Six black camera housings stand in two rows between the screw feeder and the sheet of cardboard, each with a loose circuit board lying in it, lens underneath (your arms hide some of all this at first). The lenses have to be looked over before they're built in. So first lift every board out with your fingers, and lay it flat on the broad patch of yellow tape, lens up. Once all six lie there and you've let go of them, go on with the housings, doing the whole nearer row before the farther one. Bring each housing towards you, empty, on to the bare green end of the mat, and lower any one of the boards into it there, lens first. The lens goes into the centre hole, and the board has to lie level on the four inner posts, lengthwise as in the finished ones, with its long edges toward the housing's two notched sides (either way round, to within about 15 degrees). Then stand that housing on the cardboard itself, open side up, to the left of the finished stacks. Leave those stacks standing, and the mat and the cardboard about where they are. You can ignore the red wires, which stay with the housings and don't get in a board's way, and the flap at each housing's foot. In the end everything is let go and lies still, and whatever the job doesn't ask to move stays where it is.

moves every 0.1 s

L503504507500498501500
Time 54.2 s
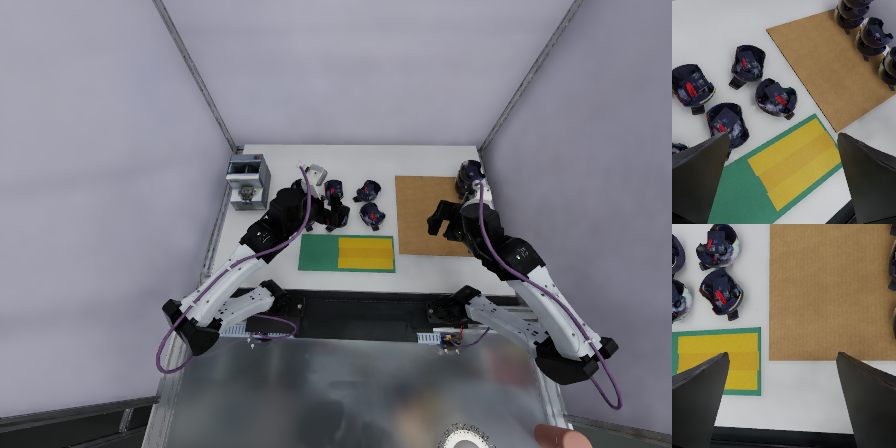C562 R572676346491553584597522496088 L493666357562528573578474444088

L506508515500495502500
L514520529500491505493
L521528540500489507493
L527536550499486509490
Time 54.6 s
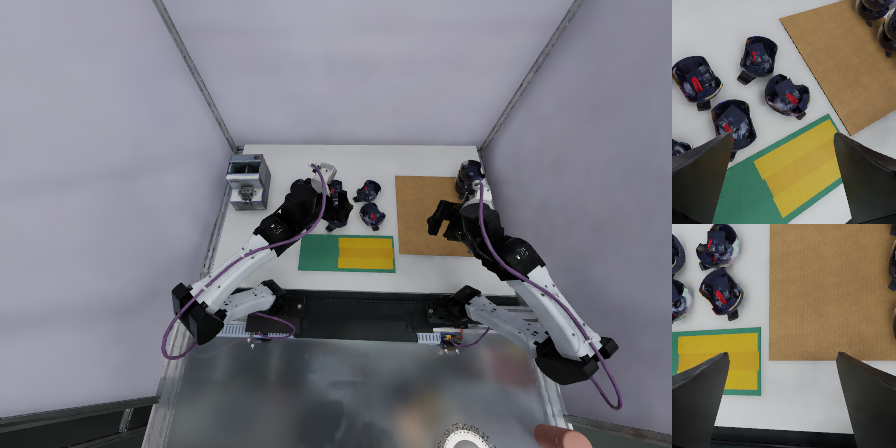C562 R572676346491553584597522496088 L497675364555536575584478450081

L529540556500484510494
L530538559501483511491
L533529560503483509494
L535518563505483507491
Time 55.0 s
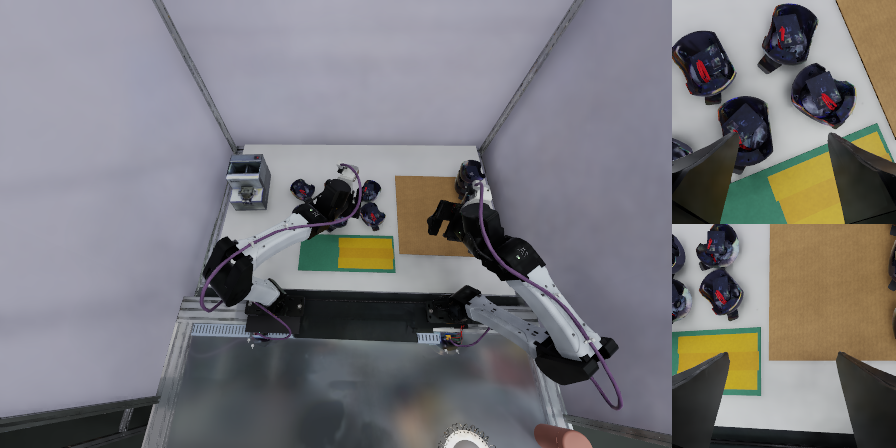C562 R572676346491553584597522496088 L505698379536553577592492462072

L536516564505483506494
L535520563504483507490
L534526561503482509494
L532527557502483509491
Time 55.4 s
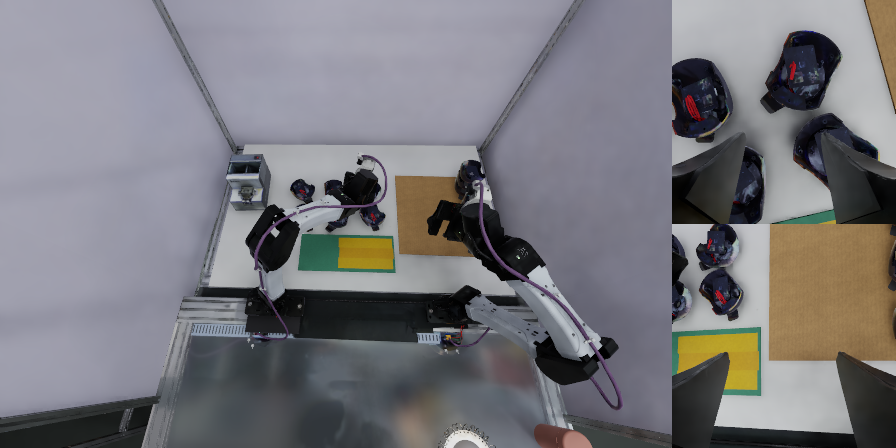C562 R572676346491553584597522496088 L516710397518557580597503476061

L529527552501484510495
L522521541500487508494
L516514532501489507500
L509506520501491505500
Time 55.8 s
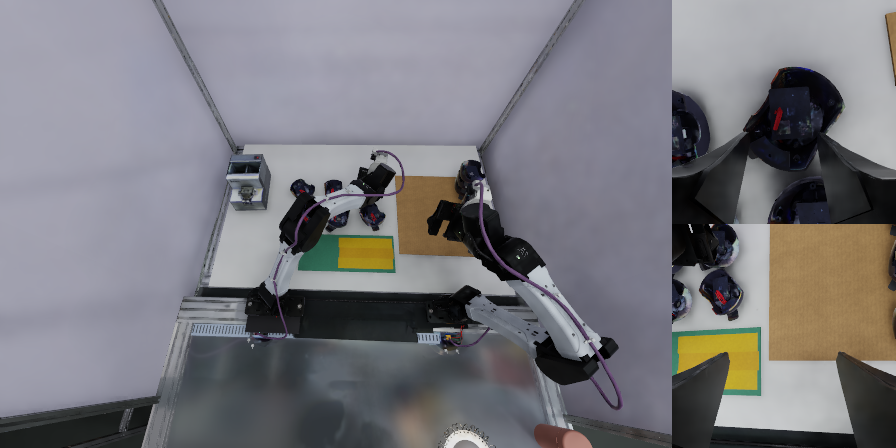C562 R572676346491553584597522496088 L524721410505559581598511485055

L506499515502493503500
L505495510502494501500
L504494507502496501500
L503493505502496500500
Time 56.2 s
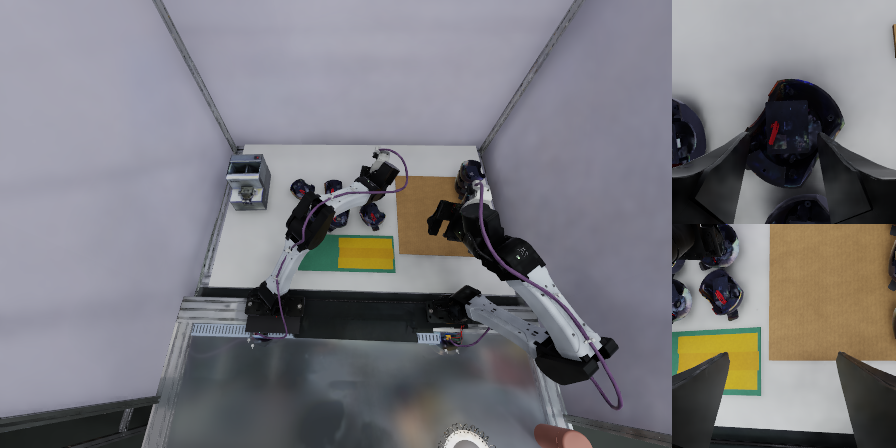C562 R572676346491553584597522496088 L525722413502559581598513488055

L503493504502497500500
L502493503502497500500
L503492504502498500500
L503492504503498500500
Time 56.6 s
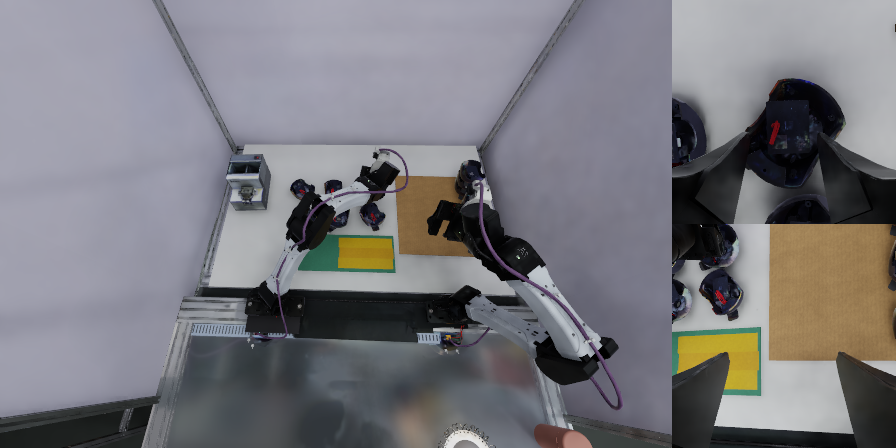C562 R572676346491553584597522496088 L525722413501560580598514489055

L503492504503498499500
L503493503502498499500
L502495501
L502497501
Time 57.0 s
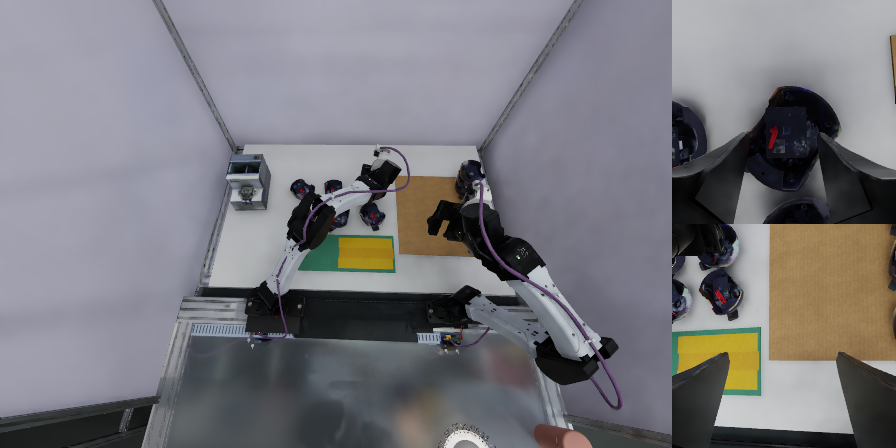C562 R572676346491553584597522496088 L526720414500558582599513491055

hold
L499502499
hold
hold
L498509498499500502494
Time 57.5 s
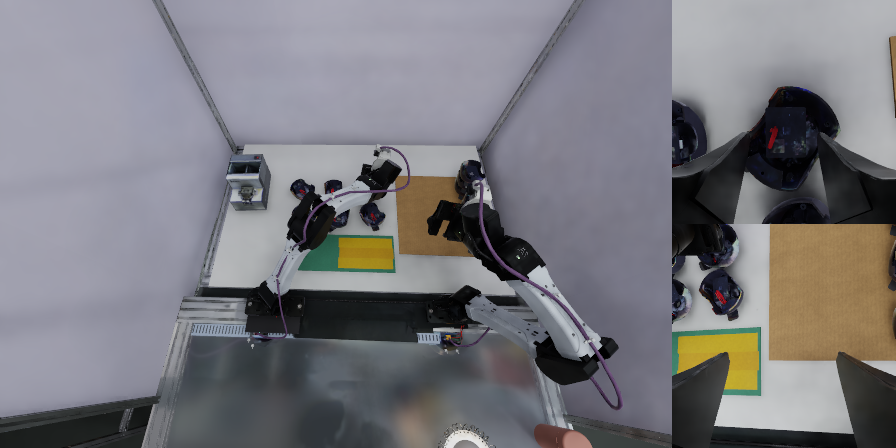C562 R572676346491553584597522496088 L526720414500558582599513491054

L497516497498500503494
L497522497497500504494
L497525497496500504500
L497522498497500503500
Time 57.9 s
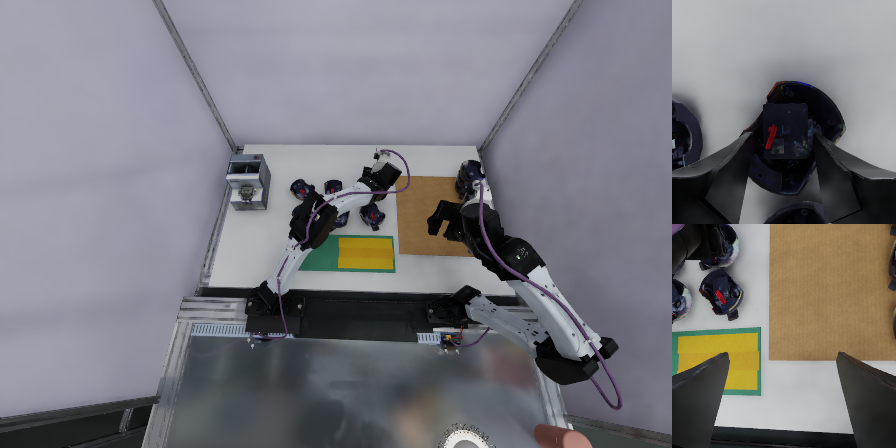C562 R572676346491553584597522496088 L525725413498560580598516491048

L497515498498500502500
L498507499
L498503499
L498503499
L498503499
L498503499
L498503499
L498507500499500501500
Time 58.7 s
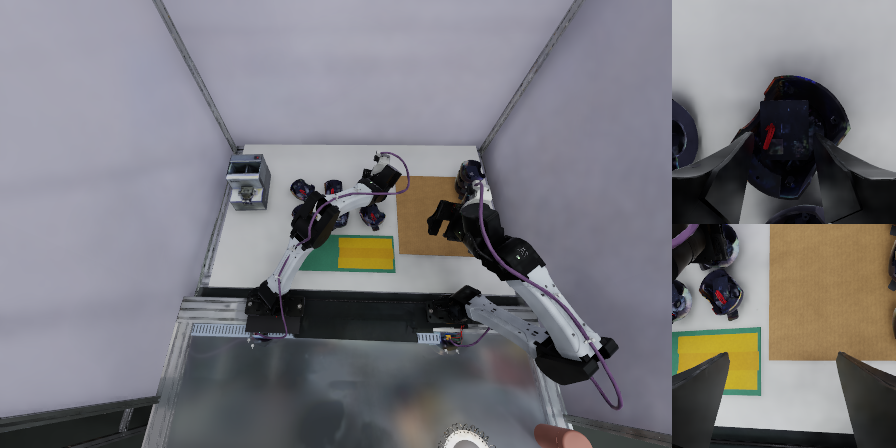C562 R572676346491553584597522496088 L525727413497561580598517491048

L497511500
L498511501498500501500
L497512501
L497511501
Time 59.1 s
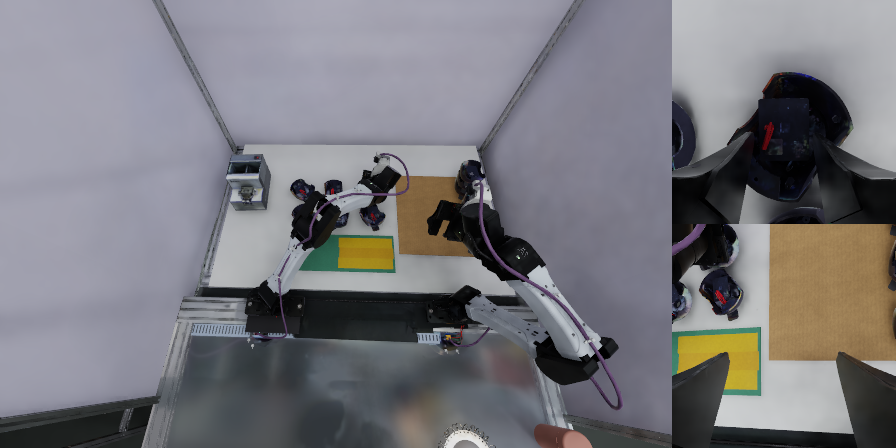C562 R572676346491553584597522496088 L525729413496561579598518491048

L498507501
L499504501
L499504501
L500504501
L500503500
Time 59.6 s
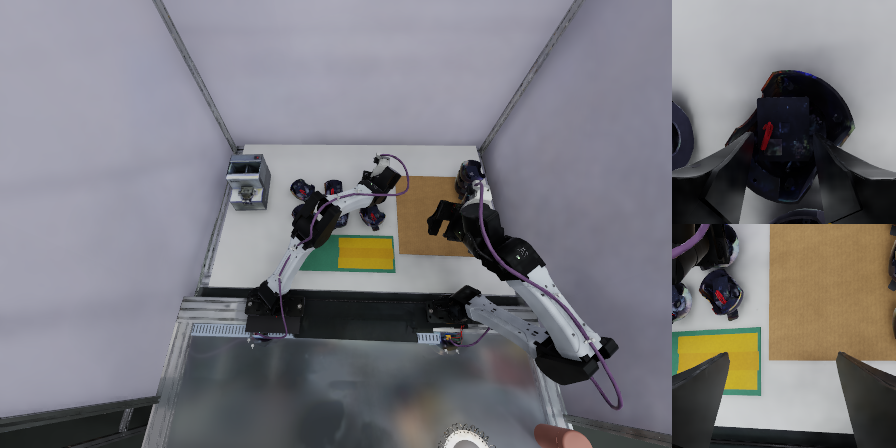C562 R572676346491553584597522496088 L525730413496562579598518491048

L500502500
hold
hold
hold
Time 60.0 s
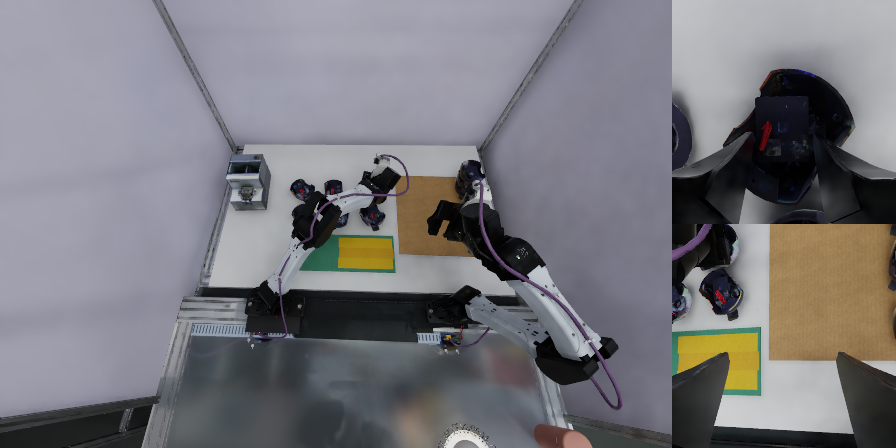C562 R572676346491553584597522496088 L525731413496562578598518490048

hold
hold
hold
hold
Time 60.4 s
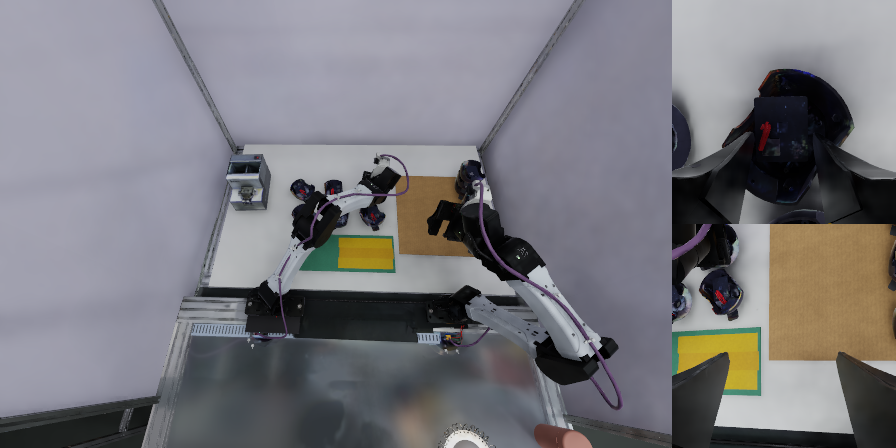C562 R572676346491553584597522496088 L525731413497562578598517490048

R494500503501500506500 L499500501500500501480
R489500506501500512500 L500499500500500501480
R480502511502502524494 L500499500500500501486
R473501517503504534494 L500499500500500501489
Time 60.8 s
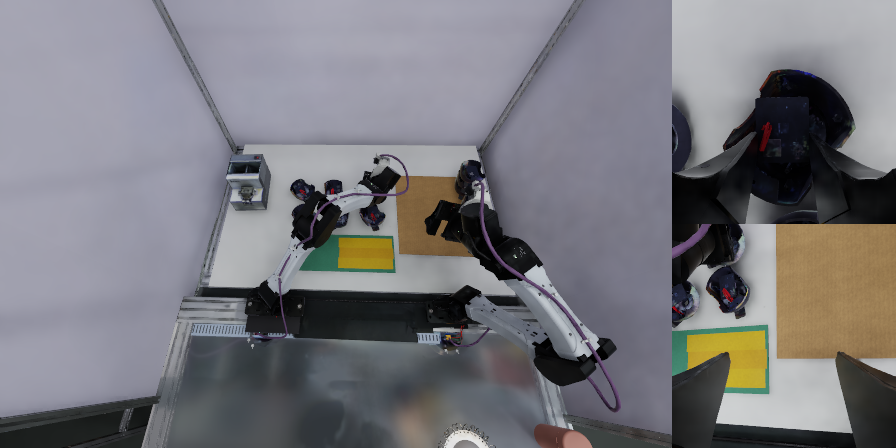C562 R570679347488554583595530494085 L525731413497562578598517490040

R467500522505506543490 L500497500501500500489
R463496524506507548494 L500495500501500500489
R462493526508507552491 L500494500
R462489527509508553495 L500494500
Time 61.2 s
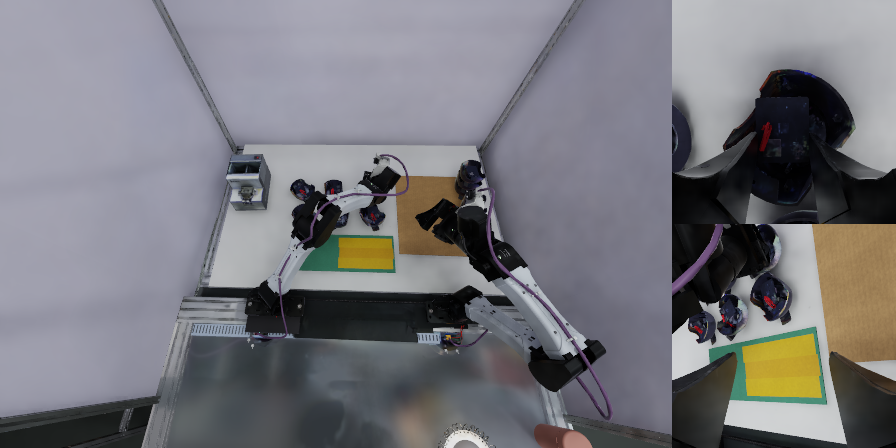C562 R562686352476549584577563485074 L525731413497562578598517490040

R463486528509508554491 L500494500
R463483528510508555495 L500494500
R465480527510508554492 L500494500
R467481525510508553495 L500494500
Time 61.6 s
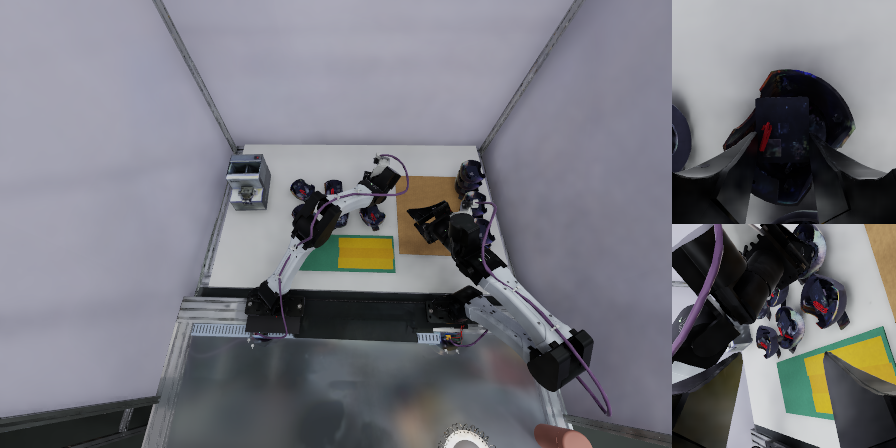C562 R554691358468536588541589479065 L525731413497562578598517490040

R469479522510507549492 L500494500
R471477519510506546500 L500494500
R478476517509506539495 L500485500502500499490
R484475515509506533500 L500476500503500497490
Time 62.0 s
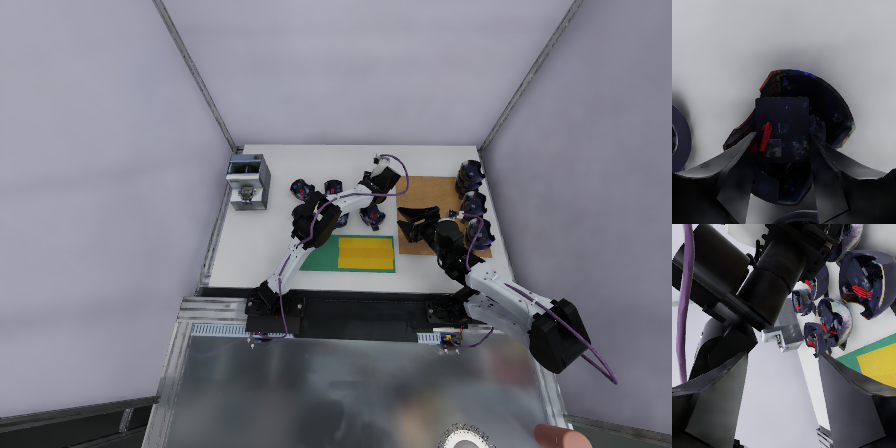C562 R545695363463525589507597476058 L525731413497562578598517490040

R490475511509505526500 L500464500505500495490
R493477508508504520500 L499452499506500494490
R496480505507503515500 L501444496505500491490
R497483503506503511500 L502443494504500489490
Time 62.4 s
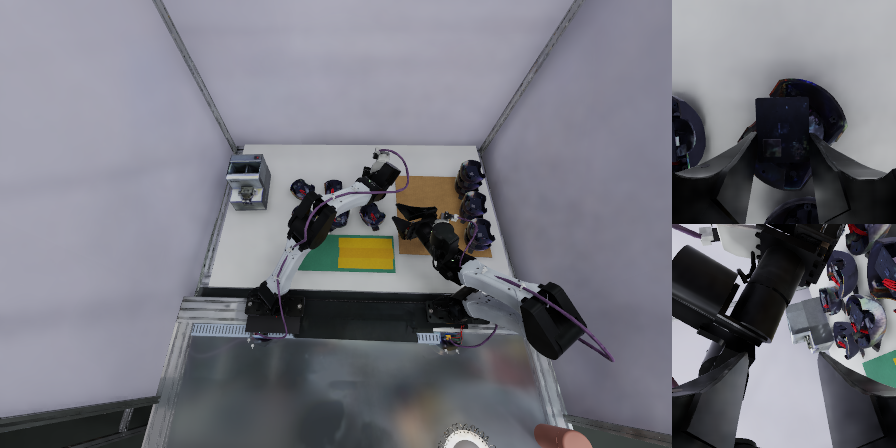C562 R543693365463517591491597478057 L525721413499559581599514491040

R499487501505502507500 L503455483494500482490
R499489500504501505500 L505468473484501476490
R500490500503501504500 L506477463475500470490
R500492500503501503500 L506481458469499466490
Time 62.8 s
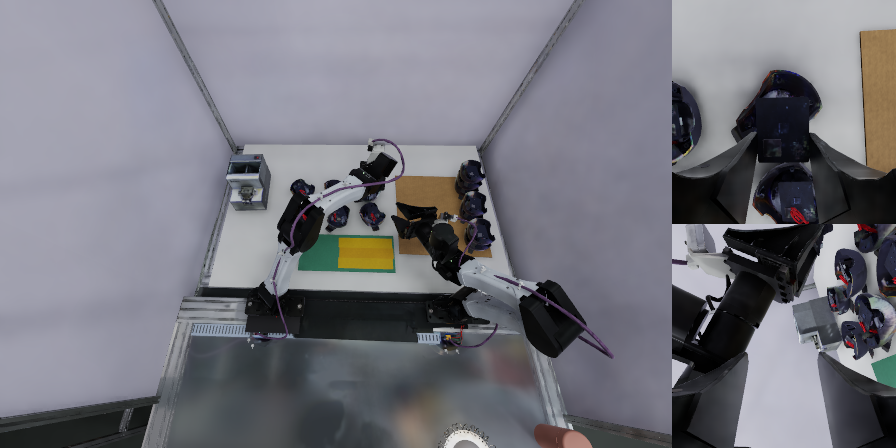C562 R543692365463515592488597480057 L525711408511566575599493491040

R500492500503501503500 L507480455466497465490
R500493500503500503500 L509479452463495464490
R500495500 L510477452461494466490
R500497500 L512474452460492467490
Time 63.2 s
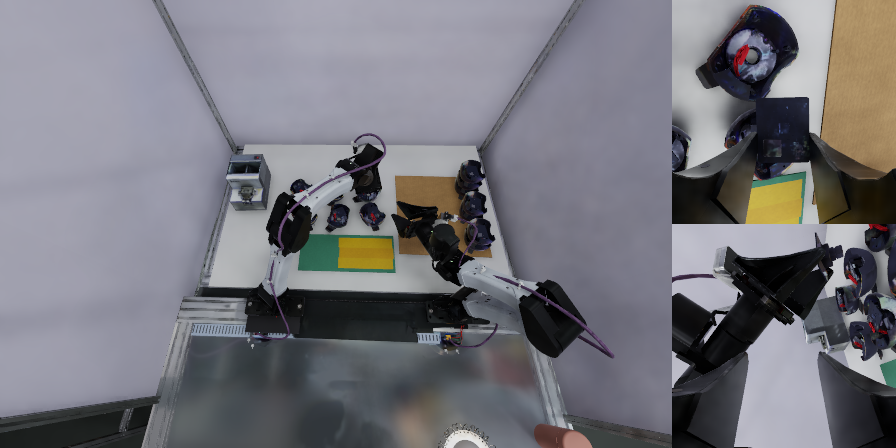C562 R543690365463511592486597482057 L525708397529580552593463505040

L513469454460491469490
L513465455459489470490
R500502500 L513461456458489472490
R500502500 L512460457457488473490
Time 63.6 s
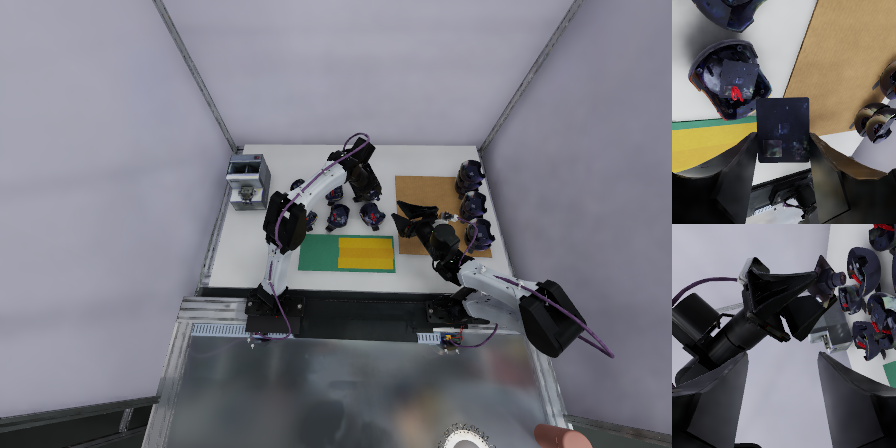C562 R543690365463511592485597483057 L527703388544586527580449532040

R500502500 L511460458456487476490
R499502499 L510464457455488478490
R499502499 L509466459454488481490
R499502499 L510467462454488483490
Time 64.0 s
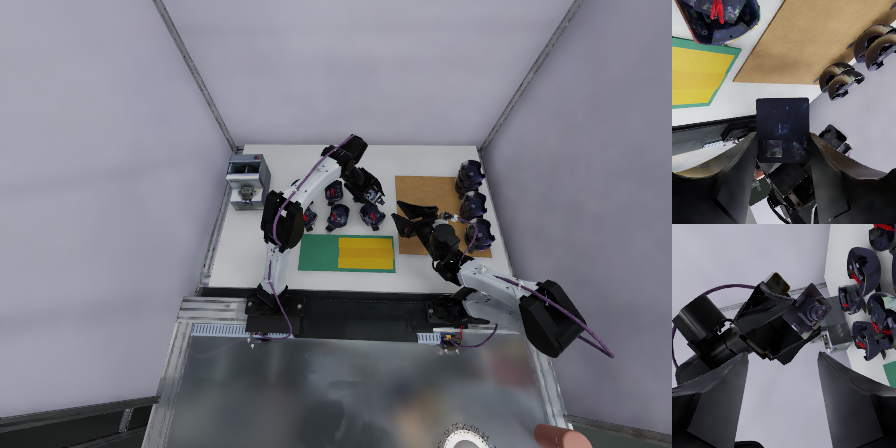C562 R543690365463511592485597483057 L528697379557582502565454560040

R500502500 L509470468459490486490
L508474473463491488490
L507481479470494490490
L506486483475495492490
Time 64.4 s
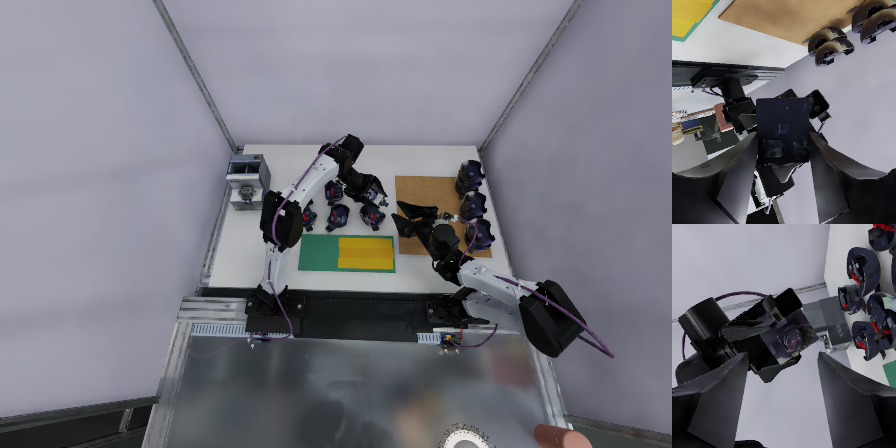C562 R543690365463511592485597483057 L530691373565575486555467577040

L504490488481497494490
L503494490484498496490
L502496491487499497490
L502497493489499497490
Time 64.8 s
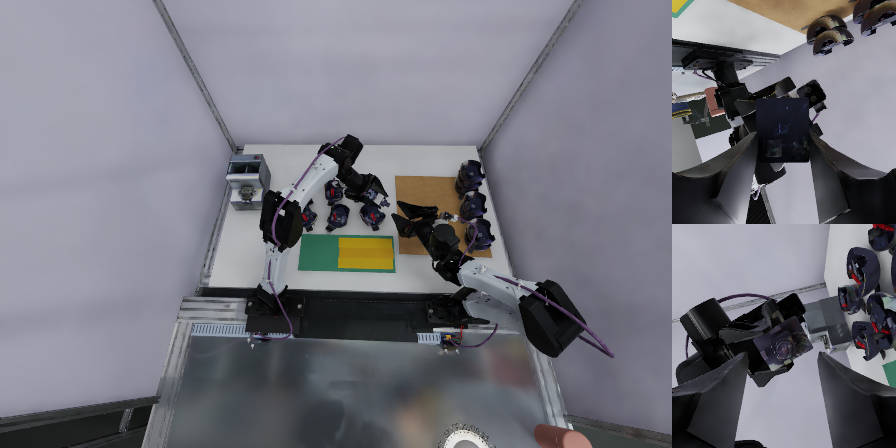C562 R543690365463511592485597483057 L530689372567573483552471580040

L502498494491500497490
L502498494491500497490
L502499495492500498490
L502501496494500498490
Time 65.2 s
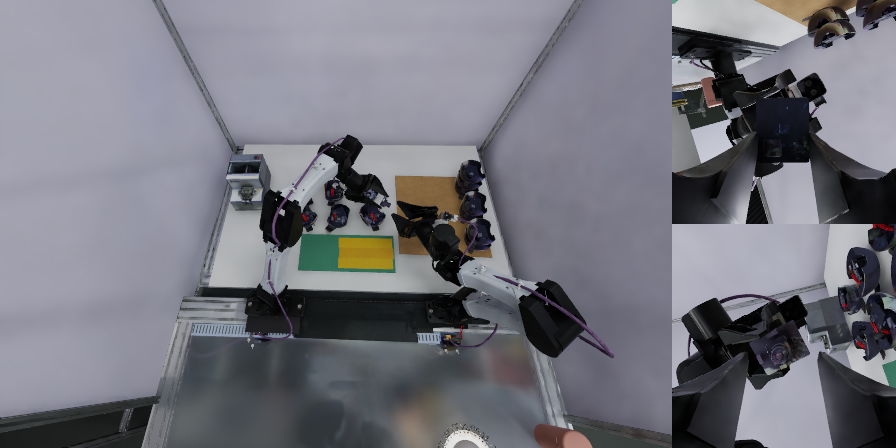C562 R543690365463511592485597483057 L530688370568570479551475582040

L501502498496500499490
hold
hold
hold
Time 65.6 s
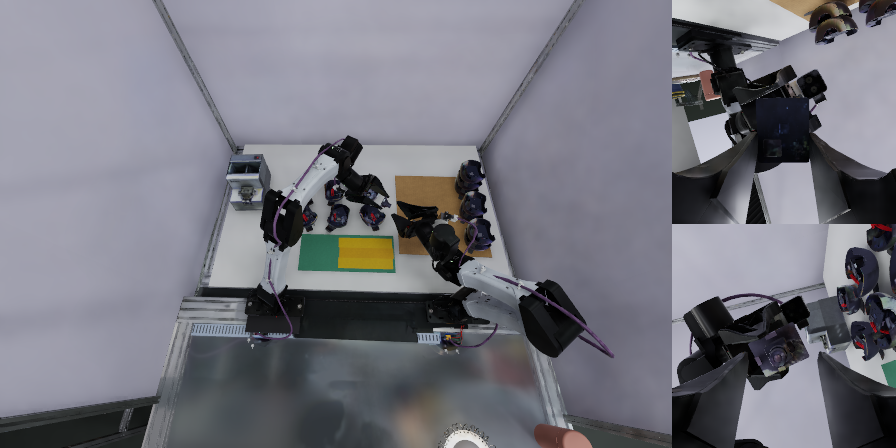C562 R543690365463511592485597482057 L531688370569569477551477583040

hold
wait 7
R495497501500499500493
R489494502500498500493
R486494505500498500495
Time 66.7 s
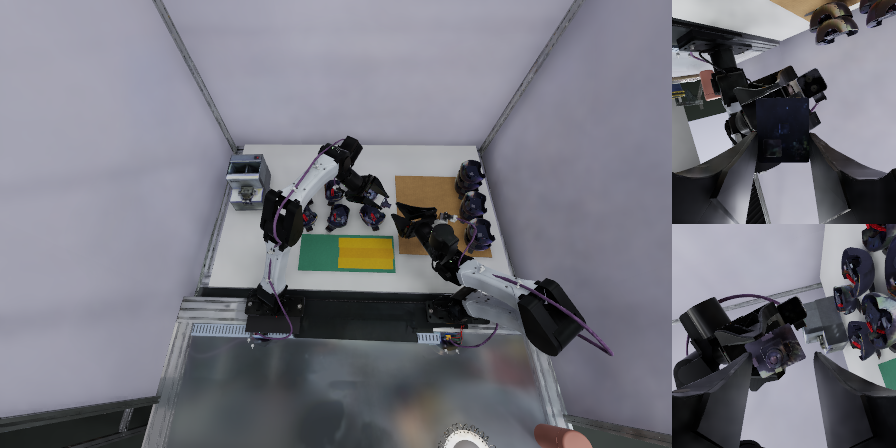C562 R542692365463513592487597480051 L531688370569569477551477583040

R483490507500497500500
R485484509
R488479508503499502500
R491480505504499502500
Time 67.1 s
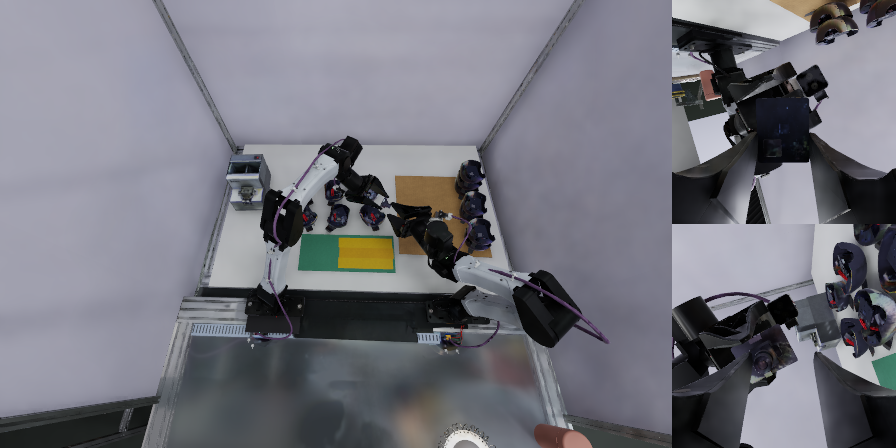C562 R539693366461516591489597478051 L531688370569569477551477583040

R494482504504499502500
R495484504503500502500
R495484504503500502500
R496483504504500502500
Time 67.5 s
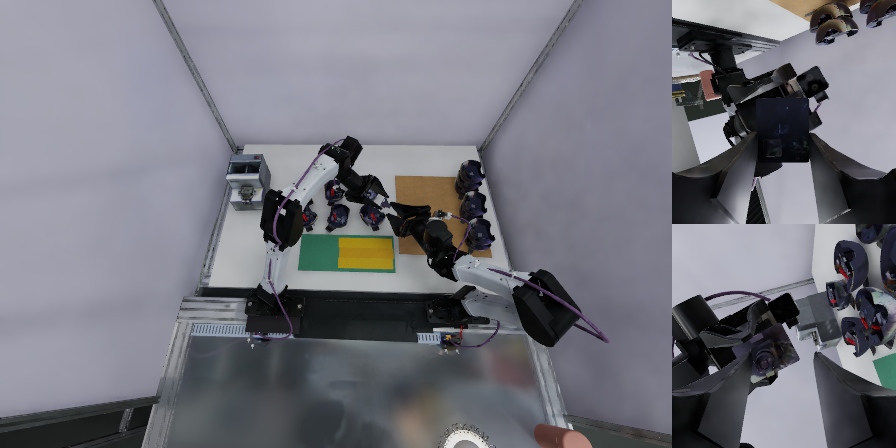C562 R538692367461516591489597478051 L530688370569569477551477583040

R496484503503500502500
R498490501
R499496500
hold
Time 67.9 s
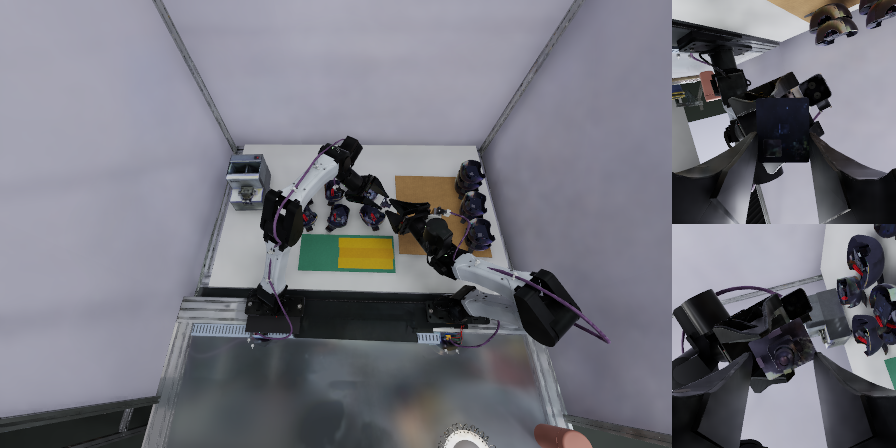C562 R537689367460513591487597480051 L530689370569569477551477583040

hold
hold
R501500500500501500460
R501500500500500500460
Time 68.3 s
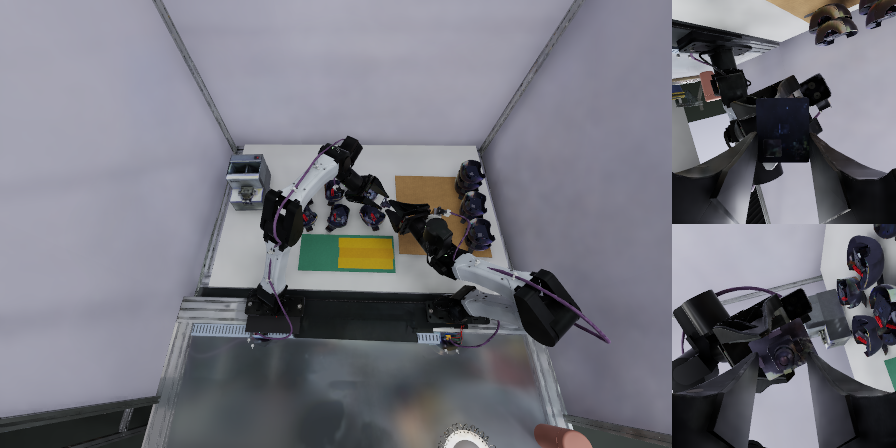C562 R537689367460513591487597480028 L531689370569569477551477583040

R501500500500500500466
R501498500501500501491
R501499500501500501492
R501498500501500501492
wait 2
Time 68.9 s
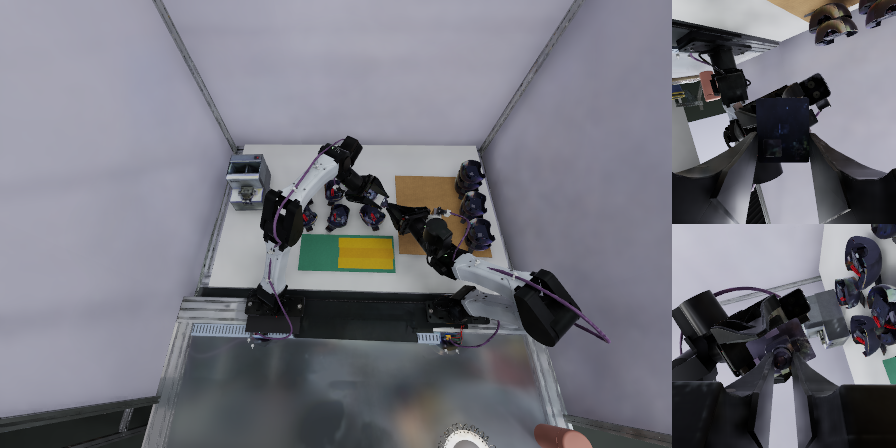C562 R537689367460514591488597480015 L531689370569569477551477583040

L500500500500500500515
L500500500500500500515
L500500500500500500513
hold
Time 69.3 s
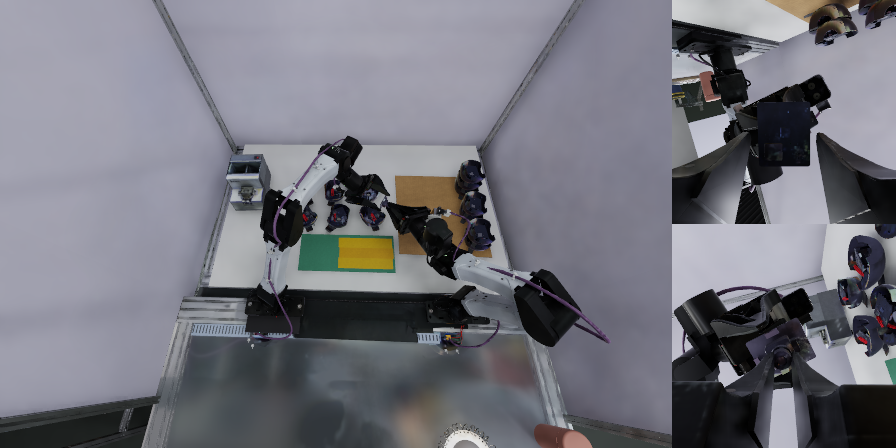C562 R537689367460512591487597481015 L530689370569569477551477583054

hold
R500502499
R500503499
R505508495498500497490 L492501504500501501500
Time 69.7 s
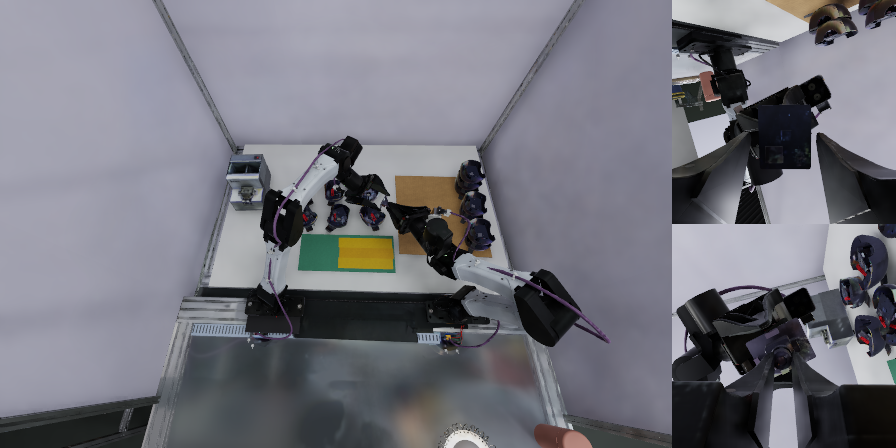C562 R537688367460512591487597481015 L530689370569569477551477583054

R510512491496500495490 L483502509501501502500
R510520487492499487490 L480511515510505508500
R508528486488498479490 L482518521519509514500
R504538485484497470490 L490522521530515518500
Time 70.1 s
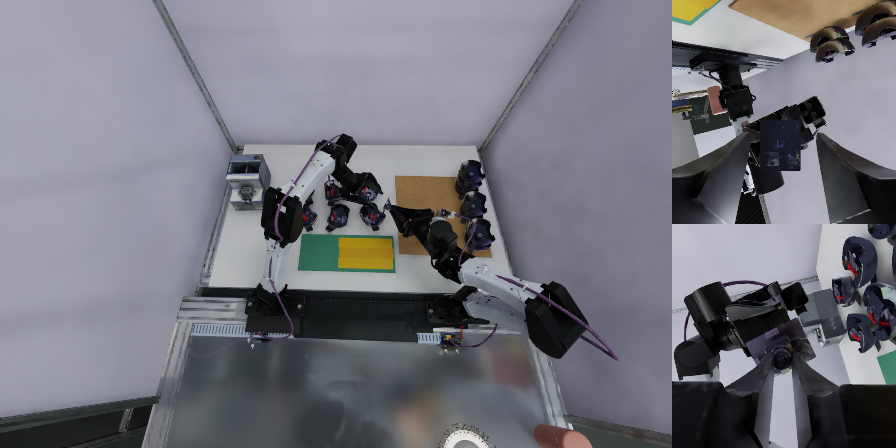C562 R540690364460517590493597478015 L525693376563576481554474580054

R501541483481496464490 L495526520535518521500
R499537481481496460490 L498529517537520523500
R501536477481495457490 L501529517538521525500
R505538476481496454490 L502529521540521525500
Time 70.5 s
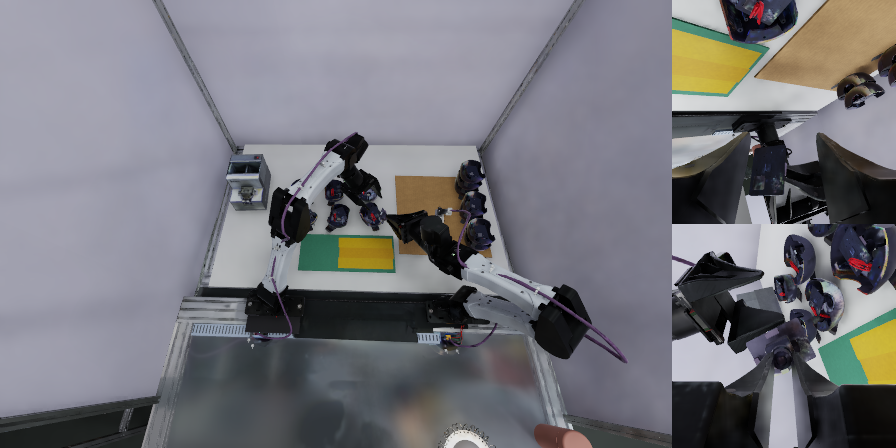C562 R536695359463540584523591467015 L525702379543590497574467559054

R509542476480497451490 L502527527542520524500
R511545475479497449490 L502525531543519523500
R514543474479497449490 L502527531542519523500
R517540473480497449490 L501524529541518523500
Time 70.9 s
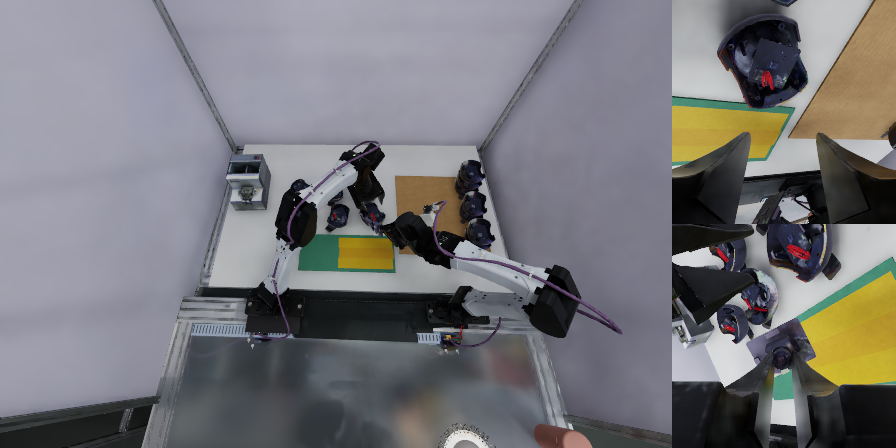C562 R533704353478565573558569456015 L525714383523595520590472533054

R519536473481496449490 L503517530542518521500
R520533473482496449490 L504507528538516518500
R521530473482496450490 L505498526535515514500
R519527476485496454490 L506486525529511509500
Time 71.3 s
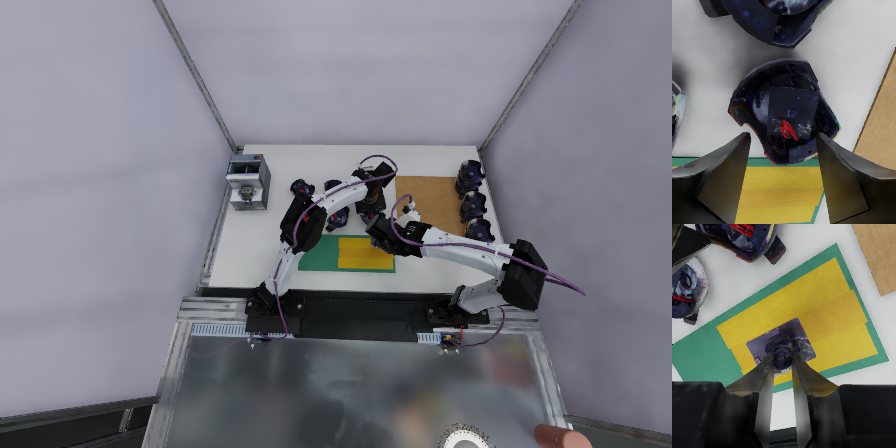C562 R530713346502580560582533453015 L525726385509591540599486510054

R518525480487497459490 L505482522524509505500
R518528486493498470490 L505477517519506502500
R518530491497500480490 L505476513515504501500
R520525495500501487490 L506474510512503499500
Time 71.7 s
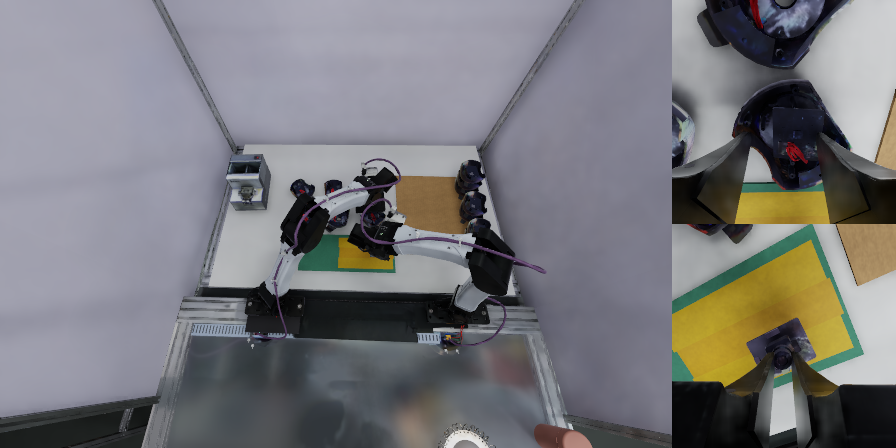C562 R529722342518583553588511454015 L524728388506587549600491503054

R520523496502501490490 L507472508511502498500
R519519497502501491490 L507473507510501498500
R517515498502500491490 L506474506509501498500
R516509499502500491490 L506474505508501497500
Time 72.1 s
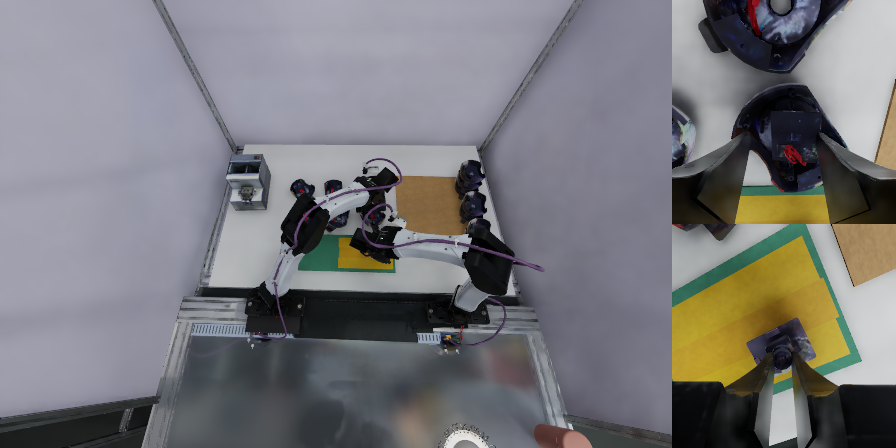C562 R531726342518583553588511454015 L525727388506585552600492501054

R515506499502500491490 L505476505507501497500
R516505499501500490490 L504482505505500498500
R517505498501500489490 L501492503
R518510498500500487490 L500503501
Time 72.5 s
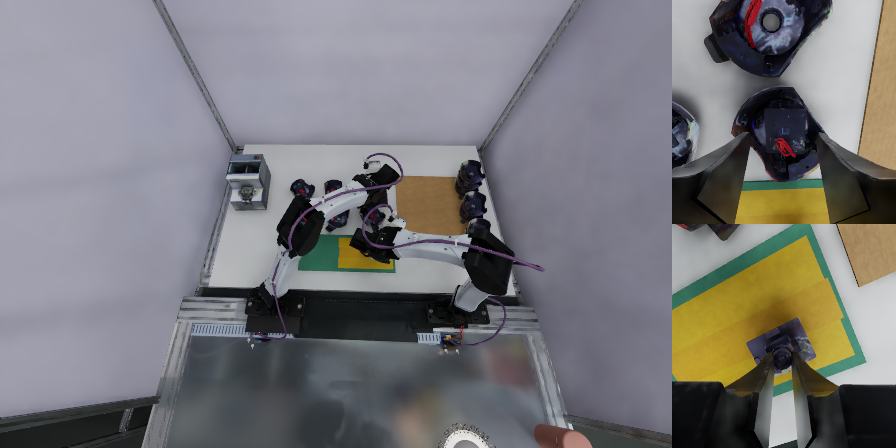C562 R530726342517583554588511454015 L526720390509582557599489500054

R518515498499500486490 L501505499
R517516497498500486490 L501505499
R515512496498500488490 L501505499
R513506497499500490490 L500505500
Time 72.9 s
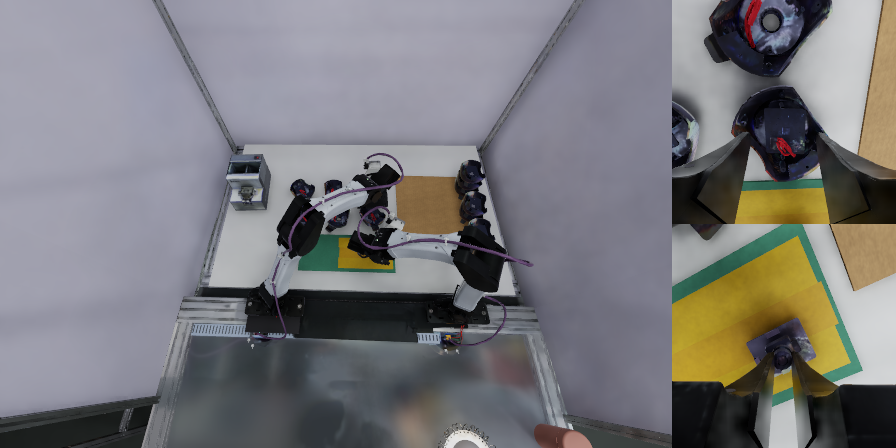C562 R532731342522582552589505454015 L526720390509582557599489500054

R512502498500500492490 L500505500
R512500498500500492490 L500505500
R512500498500500492490 L500505500
R512500498500500492490 L500504500
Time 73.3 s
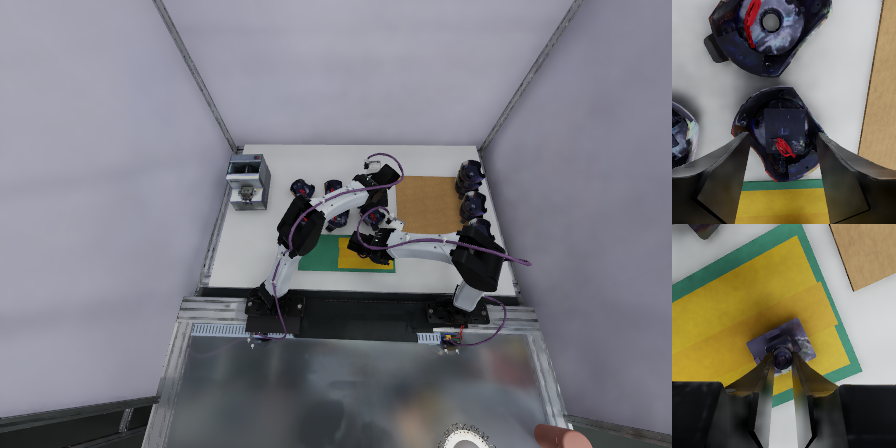C562 R532731342523582552589505454015 L526721390509582557599489500054

R512500498500500492490 L500504500
R510499498500500494490 L500503499
R508498498500500495490
R504497499
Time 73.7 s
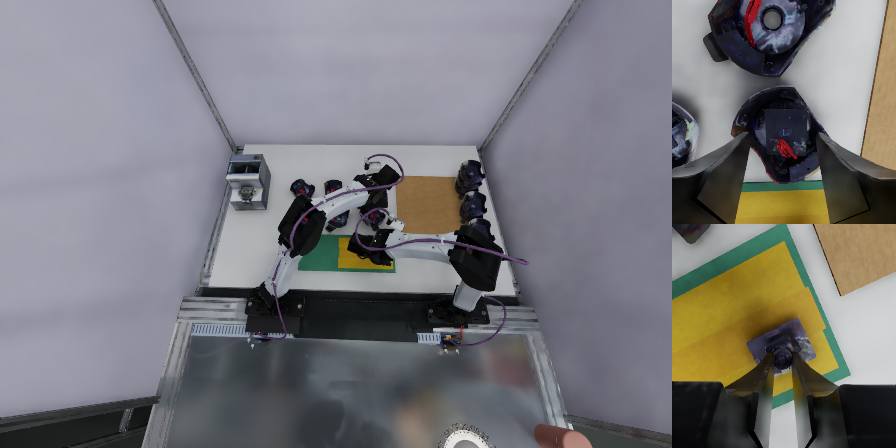C562 R534731342527581552589500454015 L526722390508582556600490500054

R501498500
R499498501
R497499501
R497499501
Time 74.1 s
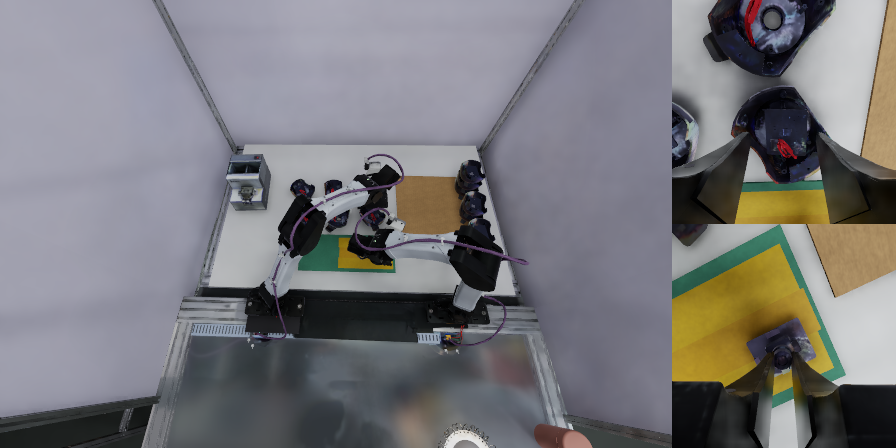C562 R535731342529580553589499454015 L526722390508582556600490500054

R498500501
hold
hold
hold
R499501500500500501522 L501506503
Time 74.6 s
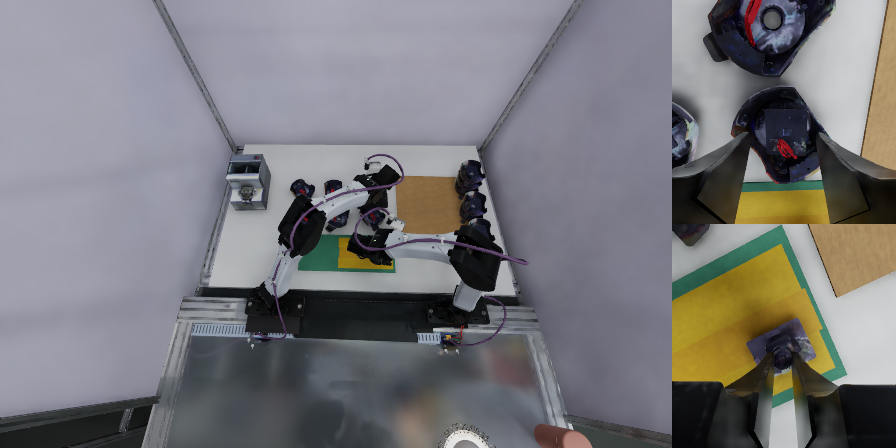C562 R535731342528580553589499454015 L526722390508582556600490500054

R499501500500500501522 L502512506498500500500
R499500500500500501520 L503517506
L504521507497500501500
L503516506
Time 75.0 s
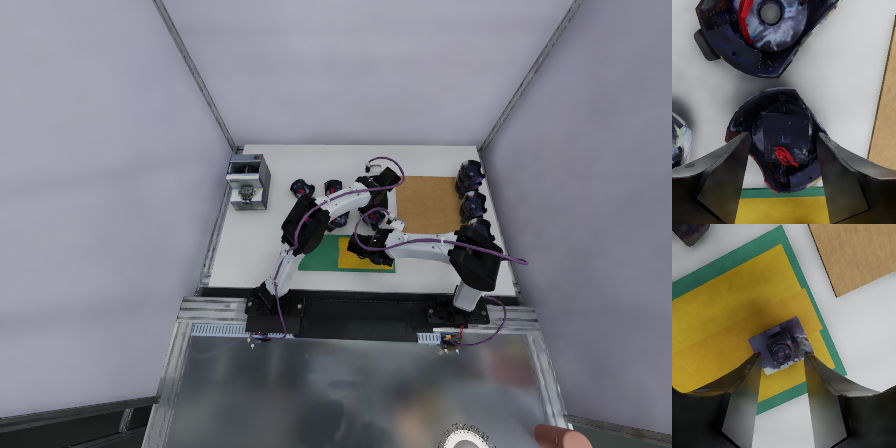C562 R535731342528580553589499454036 L527727389507584554600492500054

L503509506
L502502506
L502498506
L501498506
L501498506
L501498506
L501498506
